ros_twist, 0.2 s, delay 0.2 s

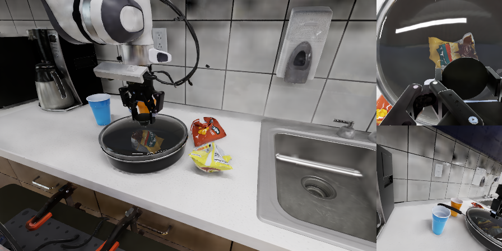R 446 -10 119, 0 1 -100, 1 100 1, 59. Camera 3 -312 370, 84 29 -46, 34 -94 1

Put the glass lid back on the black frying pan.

twist: {linear: {x: 0.001, y: 0.001, z: 0.002}, angular: {x: 0.01, y: -0.01, z: -0.02}}
gripper: {position: 0.087}
